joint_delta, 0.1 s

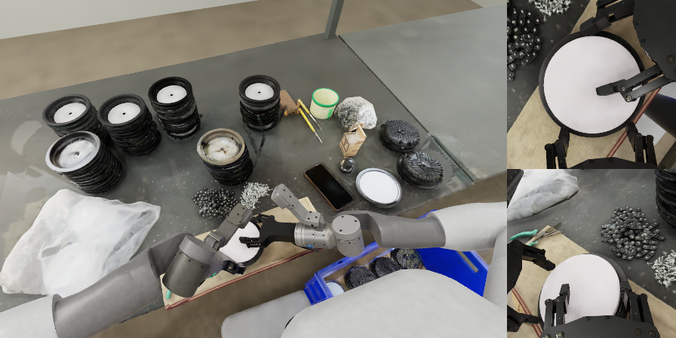R joints 55 59 -89 -128 81 9 -18, 349 30 64, 47 77 -43, 74 -61 -28, 63. L joints -110 55 115 -133 -133 48 41, 297 103 50, 20 -23 -95, -76 -65 0, 72. Camera 129 86 714, 52 -17 -84, -31 -95 0

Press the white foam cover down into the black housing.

R493494494503492493503497 L511502502500516491493500
